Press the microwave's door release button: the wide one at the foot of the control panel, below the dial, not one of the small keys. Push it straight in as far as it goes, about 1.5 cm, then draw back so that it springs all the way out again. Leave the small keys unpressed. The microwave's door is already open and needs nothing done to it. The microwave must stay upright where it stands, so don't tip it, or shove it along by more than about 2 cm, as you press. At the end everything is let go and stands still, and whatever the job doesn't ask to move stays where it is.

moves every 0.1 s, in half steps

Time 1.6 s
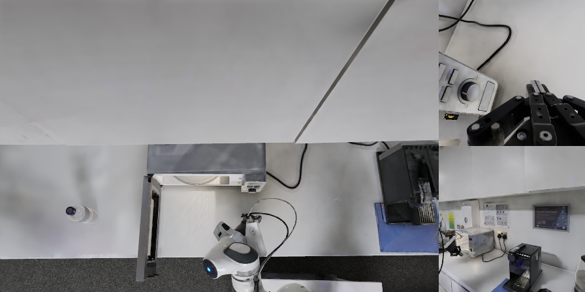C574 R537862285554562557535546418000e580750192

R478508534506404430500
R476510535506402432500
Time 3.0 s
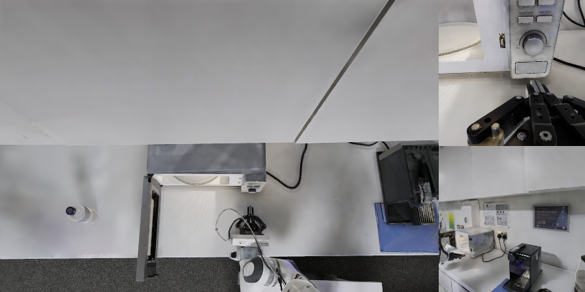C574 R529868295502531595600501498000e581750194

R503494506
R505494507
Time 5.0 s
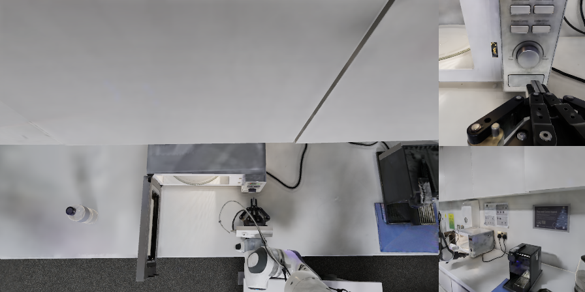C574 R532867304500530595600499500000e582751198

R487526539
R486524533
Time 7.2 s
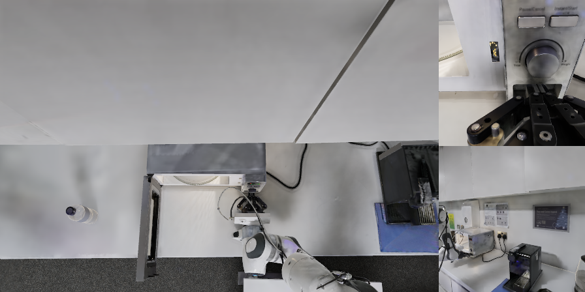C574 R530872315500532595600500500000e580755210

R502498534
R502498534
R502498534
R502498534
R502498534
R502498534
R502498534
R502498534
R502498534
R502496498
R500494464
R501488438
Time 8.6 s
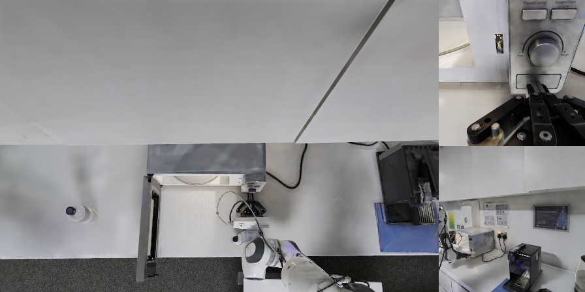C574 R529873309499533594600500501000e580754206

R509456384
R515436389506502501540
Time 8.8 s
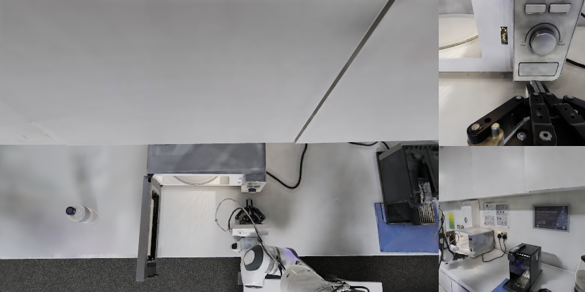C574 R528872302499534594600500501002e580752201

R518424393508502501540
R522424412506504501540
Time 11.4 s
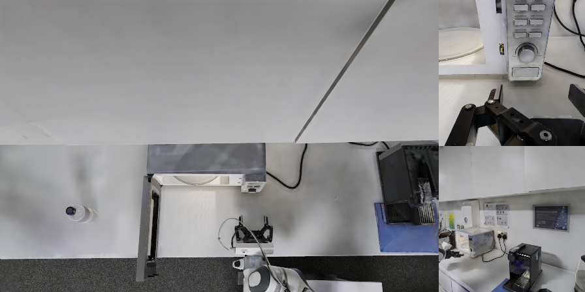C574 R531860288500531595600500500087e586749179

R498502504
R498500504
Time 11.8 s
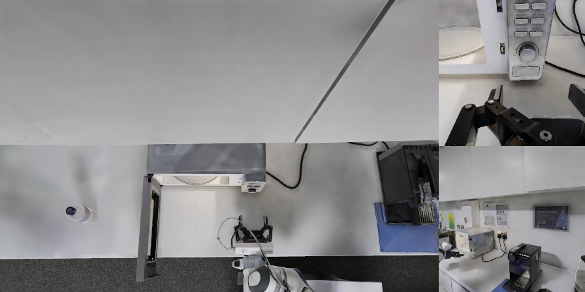C574 R530860288500531595600500500087e586749179

hold
hold
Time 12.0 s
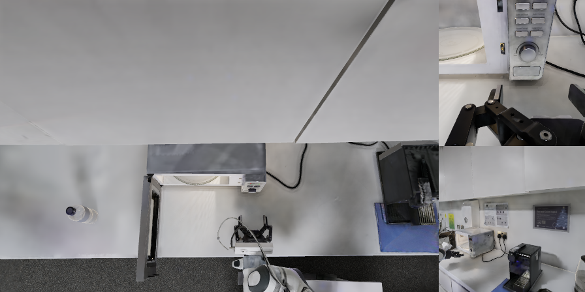C574 R530860288500531595600500500087e586749179

hold
hold
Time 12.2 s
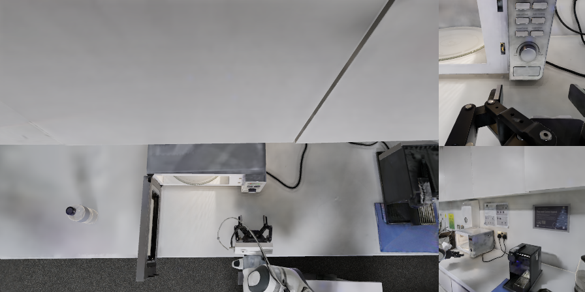C574 R530860288500531595600500500087e586749179

hold
hold
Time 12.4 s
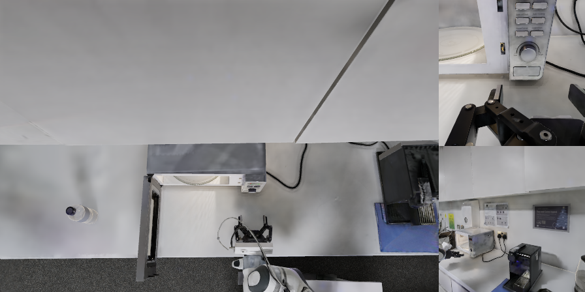C574 R530860288500531595600500500087e586749179

hold
hold
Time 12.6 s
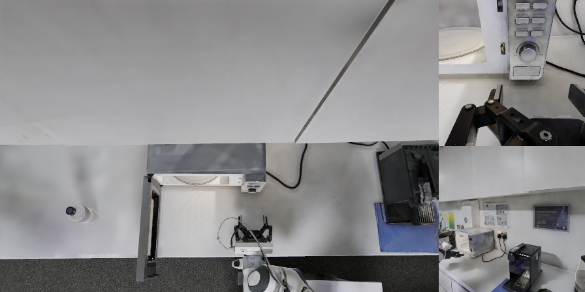C574 R530860288500531595600500500087e586749179

hold
hold
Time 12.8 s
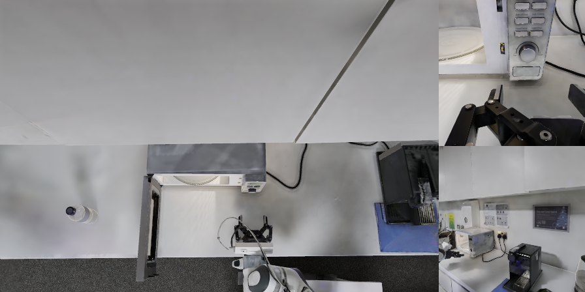C574 R530860288500531595600500500087e586749179

hold
hold
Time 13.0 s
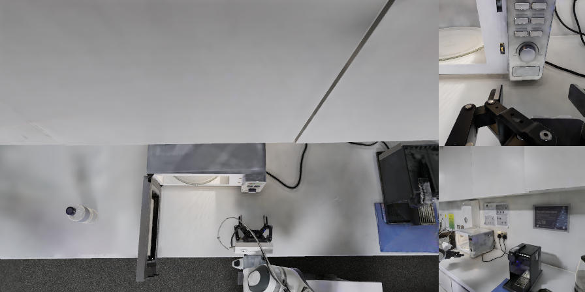C574 R530860288500531595600500500087e586749179

done
